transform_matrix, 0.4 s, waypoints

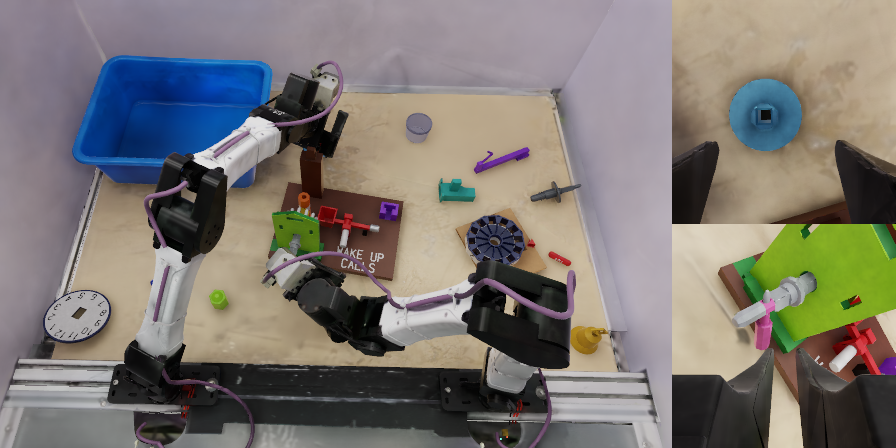R 216 45 95, 80 47 -37, 60 -62 51, 15. L 536 44 77, 62 -31 -72, -44 -90 1, 86. Camera -158 -1 963, 47 0 -88, 2 -100 2
right matrix: -0.014 0.599 0.800 0.216 0.629 -0.617 0.473 0.045 0.778 0.510 -0.368 0.095; gripper: 0.015
left matrix: 0.647 -0.437 0.624 0.536 -0.308 -0.899 -0.310 0.044 0.697 0.009 -0.717 0.077; gripper: 0.086

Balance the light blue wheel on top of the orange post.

left matrix: 0.636 -0.426 0.644 0.540 -0.306 -0.905 -0.297 0.052 0.709 -0.008 -0.705 0.077; gripper: 0.087
